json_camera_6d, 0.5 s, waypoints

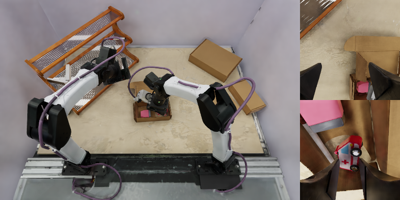R 63 56 921, -14 49 86, 18 -84 51, 37. L -148 -109 869, 14 -17 98, 95 -24 -18, 86. Camera 861, 1 -48 -88
{"right": {"position": [0.063, 0.056, 0.921], "rotation": [-0.972, -0.232, -0.031, 0.185, -0.842, 0.507], "gripper": 0.037}, "left": {"position": [-0.148, -0.109, 0.869], "rotation": [-0.261, -0.957, -0.128, 0.955, -0.237, -0.181], "gripper": 0.086}}

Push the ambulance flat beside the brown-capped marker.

{"right": {"position": [0.064, 0.060, 0.923], "rotation": [-0.973, -0.230, -0.020, 0.188, -0.839, 0.510], "gripper": 0.022}, "left": {"position": [-0.148, -0.109, 0.869], "rotation": [-0.261, -0.957, -0.128, 0.955, -0.236, -0.182], "gripper": 0.087}}
